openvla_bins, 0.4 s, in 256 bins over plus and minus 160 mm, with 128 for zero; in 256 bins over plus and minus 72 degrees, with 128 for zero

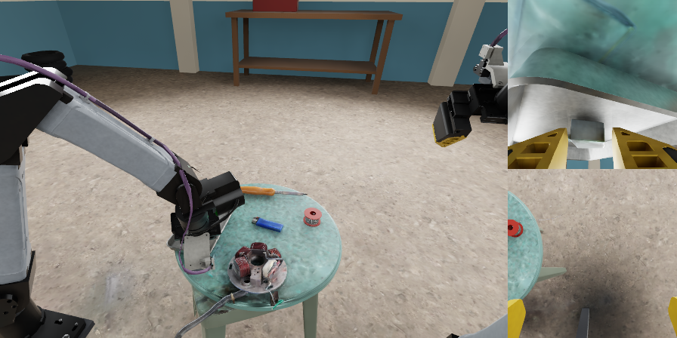R 352 -42 430, 10 50 86, 98 10 -18, 93. L -133 157 673, -10 46 88, -98 12 -17, 26. Camera 513, 0 -85 -53

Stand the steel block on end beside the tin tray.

128 128 128 128 128 128 255 128 127 128 129 128 127 28
